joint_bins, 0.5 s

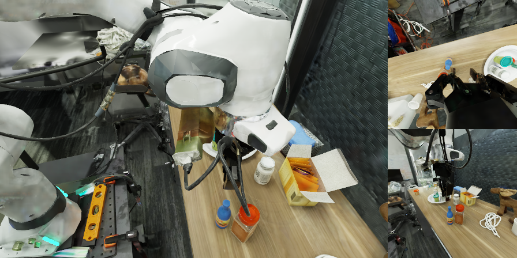R joints -11 -7 -4 -130 -1 123 5, 484 -125 144, 0 0 -100, 32 95 0, 44. Camera 341 -361 549, 19 69 -69, 97 -26 0

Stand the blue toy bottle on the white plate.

123 127 123 127 127 129 118 138
